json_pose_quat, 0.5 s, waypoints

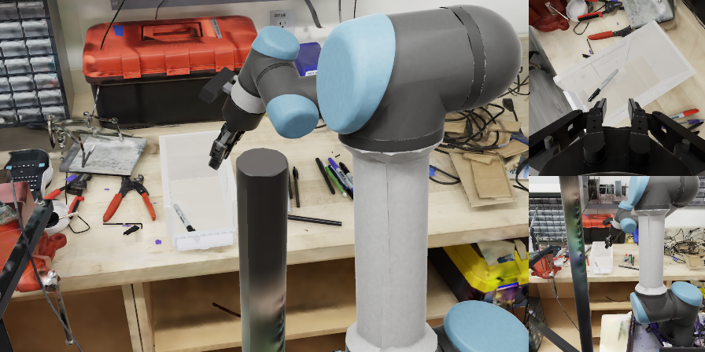R 556 296 170, 23 35 -91, 84 -54 0, 34. Camera -527 391 899, 80 -14 -58, -17 -99 0
{"arm": {"position": [0.556, 0.296, 0.170], "rotation": [0.102, -0.859, -0.466, -0.186], "gripper": 0.034}}

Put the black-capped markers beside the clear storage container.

{"arm": {"position": [0.559, 0.372, 0.175], "rotation": [0.082, -0.893, -0.404, -0.182]}}
